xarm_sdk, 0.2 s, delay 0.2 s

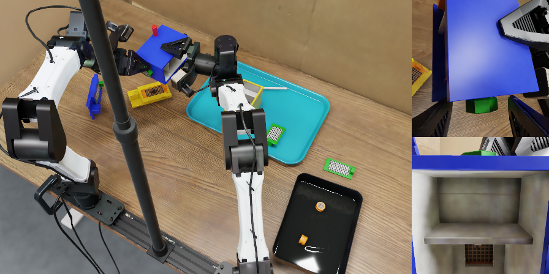R 401 240 245, -20 98 -1, -9 0 100, 70. L 324 272 257, 66 -49 -56, -17 -83 53, 53. Camera -259 -285 1067, 48 29 -83, 51 -86 -1
right.set_servo_cartesian([400.7, 239.6, 244.7, 90.8, 4.8, -168.5])
right.set_gripper_position(667)
left.set_servo_cartesian([324.3, 272.5, 257.2, 136.6, -39.6, 19.3])
left.set_gripper_position(502)

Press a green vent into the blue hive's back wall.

right.set_servo_cartesian([417.9, 207.0, 249.4, 88.4, 1.1, -174.0])
right.set_gripper_position(270)
left.set_servo_cartesian([308.8, 277.4, 274.7, 135.8, -41.2, 18.3])
left.set_gripper_position(511)
